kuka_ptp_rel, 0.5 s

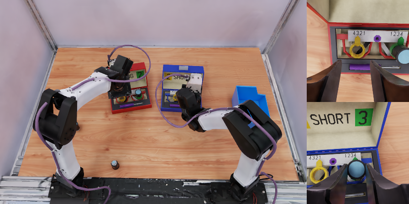R joints 36 102 43 29 42 18, 399 -146 71, 92 -15 -35, -14 -99 6, 29. L joints -25 105 76 -36 -19 -32, 389 167 80, 50 11 -86, 21 -98 -1, 45. Camera -184 -10 942, 53 3 -85, 3 -100 -2

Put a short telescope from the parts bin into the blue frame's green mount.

R: PTP_REL {A1 3.48, A2 9.08, A3 18.88, A4 -34.92, A5 15.98, A6 29.50}
R: GRIP(18.8)
L: GRIP(44.9)
